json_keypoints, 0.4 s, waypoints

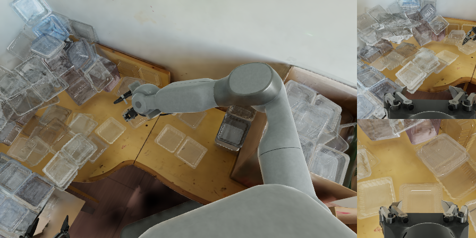R 634 -18 89, 38 17 -91, 31 -95 -4, 84. L 302 327 221, 80 -23 -56, -27 -96 1, 89. Camera 99 -9 1080, 40 -15 -90, -35 -94 0
{"right": {"points": [588.0, -37.6, 198.5, 617.9, 31.7, 91.6, 650.4, -67.4, 87.3]}, "left": {"points": [206.1, 354.6, 287.8, 287.1, 274.6, 221.3, 316.3, 380.0, 220.0]}}

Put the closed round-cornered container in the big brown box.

{"right": {"points": [527.0, -156.4, 308.3, 572.8, -57.9, 236.0, 594.4, -150.2, 196.7]}}
